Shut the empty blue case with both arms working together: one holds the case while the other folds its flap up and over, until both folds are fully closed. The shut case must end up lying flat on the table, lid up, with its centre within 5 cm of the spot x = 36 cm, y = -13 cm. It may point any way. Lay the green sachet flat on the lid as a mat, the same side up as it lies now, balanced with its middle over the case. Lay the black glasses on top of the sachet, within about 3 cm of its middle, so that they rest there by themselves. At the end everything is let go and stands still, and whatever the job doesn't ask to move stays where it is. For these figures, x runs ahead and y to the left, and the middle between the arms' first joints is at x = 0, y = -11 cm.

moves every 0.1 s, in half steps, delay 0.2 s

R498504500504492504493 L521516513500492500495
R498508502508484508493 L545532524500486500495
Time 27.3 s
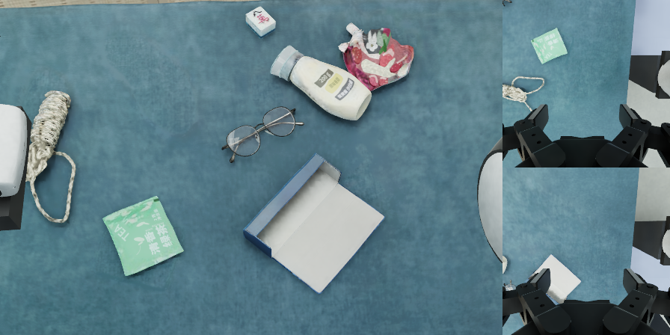C562 R568645310501600501504501400085e572561191 L442645306501600500505499400085e446560188

R496514502511476511494 L566548535500480500495
R494516498511480513500 L565550531498482498500
R490520492511478515493 L570560534496480498494
R487520487513476517493 L574562538496478496495
R485520487515474519494 L580566542496476496495
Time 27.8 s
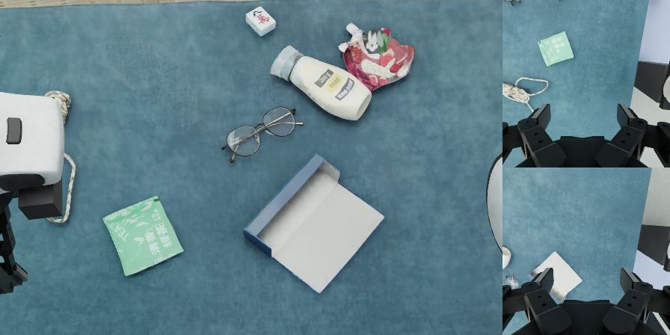C562 R568646312499600504512504401077e573561191 L448648309499600502513502401080e448559191

R485516487513478517500 L568556533496480496500
R485516485515478517493 L570556536494480496495
R483516487515476517493 L574554540496478496495
R481518489517474519494 L584556546496474496495
R483516487513478517500 L572548538496480496500
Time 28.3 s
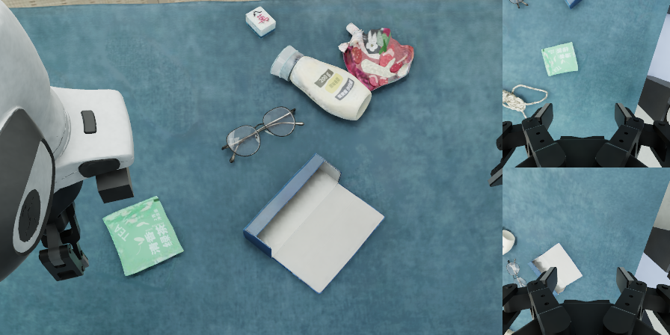C562 R568648312492599510525512404067e576563188 L459657315499600501525502403072e449556201

R483516487513478517493 L576552538496480496494
R481516489515476519493 L578554542496478494494
R480516491517472519494 L584558546496474494495
R481514489513478517500 L572550538494480494500
R481514489513478517493 L576554538494480494495
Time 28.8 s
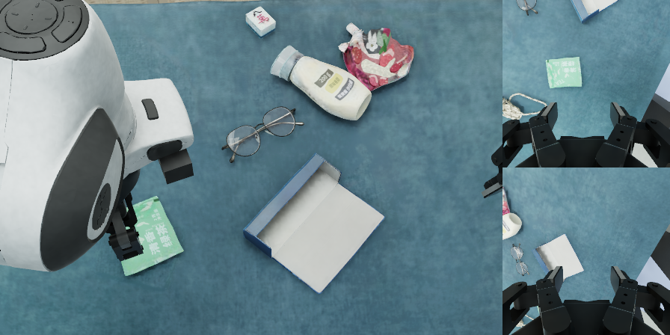C562 R568651313484597515537520409057e580565186 L469665321498600502537503407064e451553213

R479514489515476519493 L578556542496478496495
R478516491517472521494 L584560546496474496495
R479514489513478519500 L568552537496480498500
R479514489513478519493 L568556539496480498495
R476512491515476519493 L566558543498480500495
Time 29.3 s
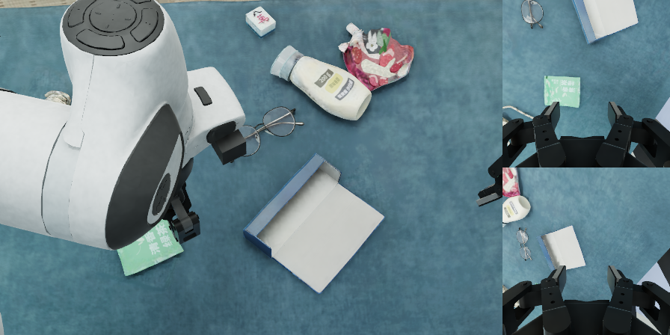C562 R567653313474595519548529417050e585567184 L482673327500600501549501413059e452553226

R476514493517474519494 L572562548498478502495
R478512491515478517500 L562554539498482502500
R476512491515478517493 L568556541496482500494
R476510491515476519493 L570558543498480500494
R474510493515474521494 L572560546498478502495
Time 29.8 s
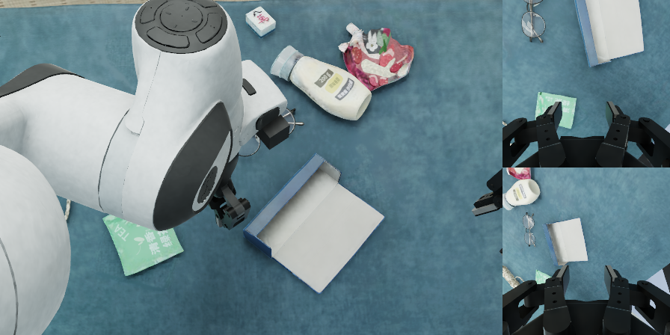C562 R566655313466592521556538426042e590568184 L492680333501600501559500419054e454555240

R476508493513478519500 L564554539498482502500
R476508493513482517493 L560552537498484500495
R476506493513484515493 L552548535498486500495
R476506493511484515494 L544542532500488502495
R476504493511486515500 L539538528500490502500
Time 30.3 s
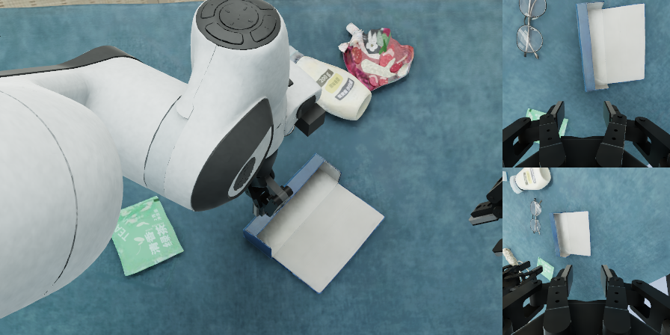C562 R566657313457588521562546437028e595569185 L504688339501600500569499427043e455559254

R478502493509488514500 L533534526500492502500
R478502495509490512500 L525530523500492502500
R478502495507492512500 L521528521502492502500
R478500495507492510500 L517526521502494502500
R478500493507492510500 L517526519502494504500
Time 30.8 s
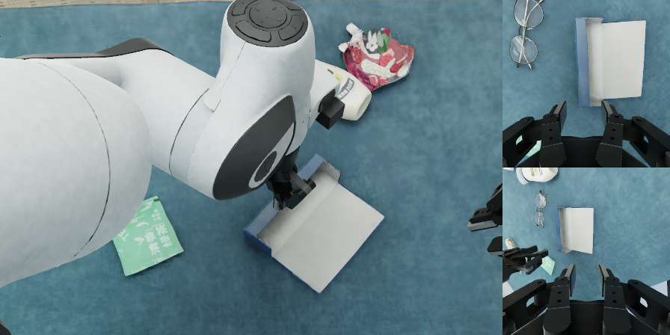C562 R565658312453586521565550443028e598570185 L509692342501600499572498431043e457562260

R480500495507492510500 L517526519502494504500
R480500495507494510500 L515524517502496504500
R480500495506496510500 L511522515
R480498495506498510500 L507520512
R480498495506498510500 L504516510
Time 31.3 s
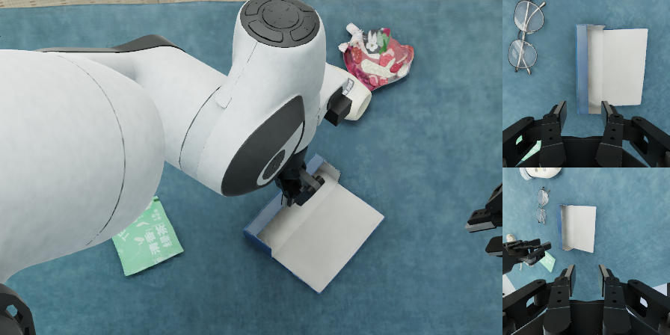C562 R565659312451585521566551445028e599570186 L511694343501600499574499433043e458563263

R484498493506498508500 L502516510
R488498495504498506500 L504514508
R494498496e498504494 L504510506
L504506504
hold
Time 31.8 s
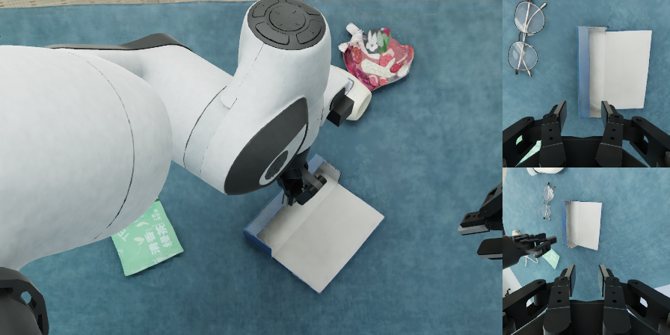C562 R563659312447582522564555447028e601572184 L512695344500600500574500433043e458565264

R506502502
R506502502 L498496498
R506502502 L498496498
R506502500 L496496498
R506502500 L496496498
R506504500 L496496498
R506504500 L496496498
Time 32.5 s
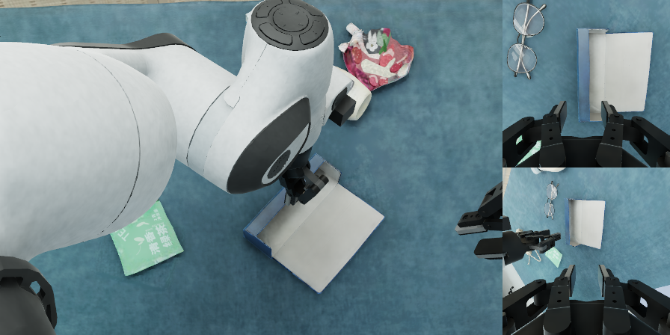C562 R562658312446581523564557448028e601573184 L512696345500600500575500433043e459565265

R504504500 L496496498
R502504500 L496496498
R502506500 L496496498
R502506500 L498496498
R502506500 L498496496
R502504500 L498496496
L498496496
L498498496
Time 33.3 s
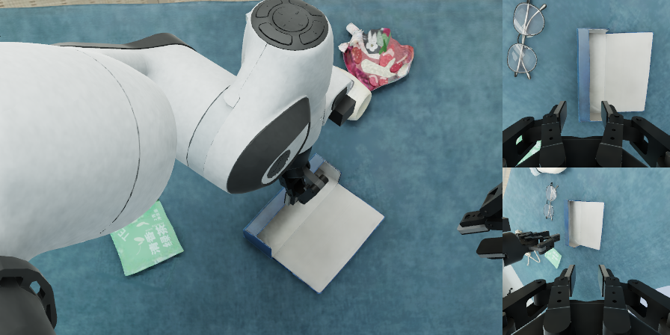C562 R562658312447582523564556448028e600572184 L512696345500600500575500433043e459565265

L498498496
L496500496
R500496502 L496500496
R500496502 L498500496
hold
hold
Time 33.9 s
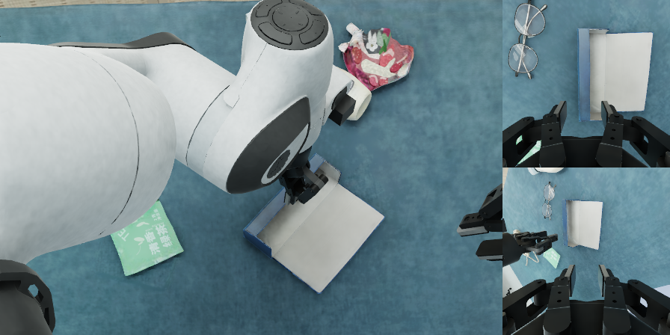C562 R563659311447582522564556447028e600572184 L512696345500600500575500433043e459565265

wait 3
R498506500504490504493 L509526512
R496510500510482508493 L519546523
R496512502511478513494 L524560531
R494514504513474517493 L528574535
R490514504513474517493 L530576538
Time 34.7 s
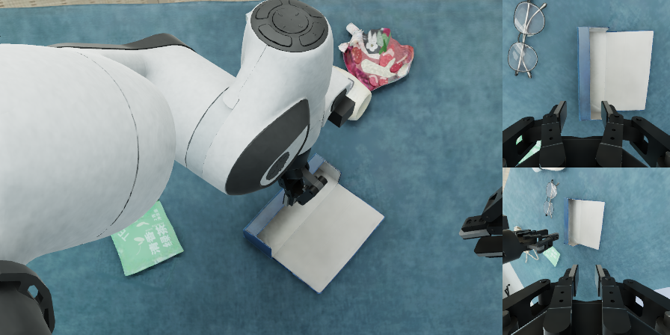C562 R563659311445581522566558452021e601572185 L512697345499600500574501433043e459565266

R490512504511474515494 L530572536
R490510504509480512500 L526560531
R492508504507482510493 L523552529
R492508504507484510493 L521544525
R492508502507484510494 L519540523
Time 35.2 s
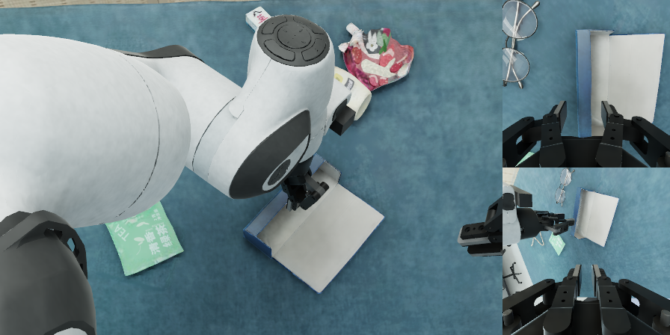C562 R562661312436575519567566467013e608573188 L514706347499600499574500433043e460570272

R492510502506484510500 L517540521
R492510502506484508500 L517540521
R492510502506484508500 L517540521
R492508502504488506500 L517536521
R494506500502492506500 L517530521
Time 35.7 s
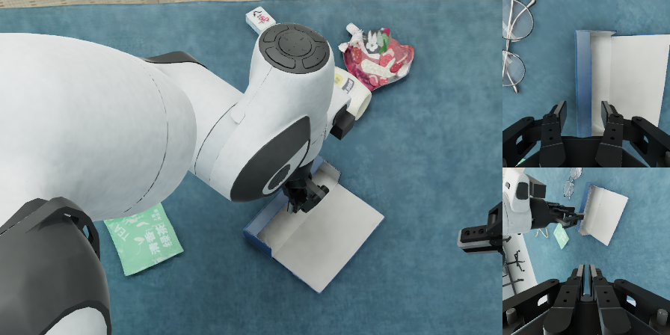C562 R562663312431571517567571477007e612574191 L514709347500600499574500433043e461572274

R494504500 L515526521
R494504498 L515524521
R494504498 L513522517
R492504498 L511518511
R494504500 L506510506
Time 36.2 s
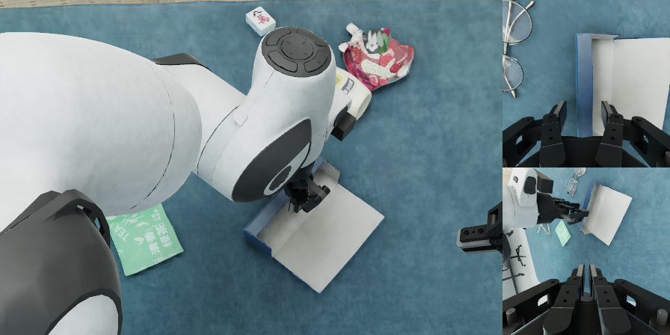C562 R562663312430570515567572479007e613574192 L515712349499600500574500433043e462574276

R496502500
L498494500
L496492498
L496492496
L496492496
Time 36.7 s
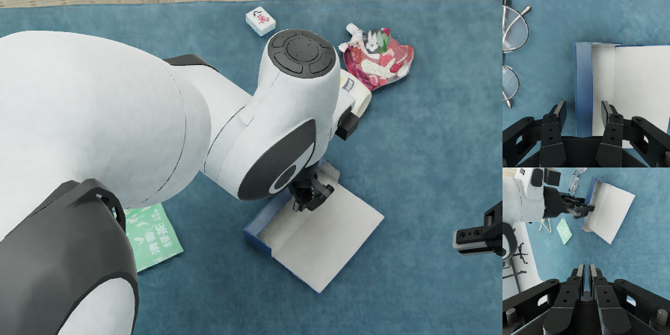C562 R561663312429568514566573480007e614575193 L517714350500600500575500433043e463576278

L496492496
L496492496
L496492496
L496492496
L496494496
L496496494
L494498492
L494500492
L496500494
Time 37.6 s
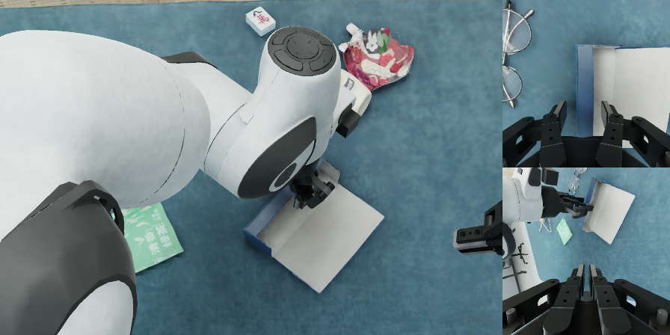C562 R561663312429568514566573480007e615575193 L517713351500600501575500433043e463576278

L498500496
hold
hold
hold
L500500502498498498460
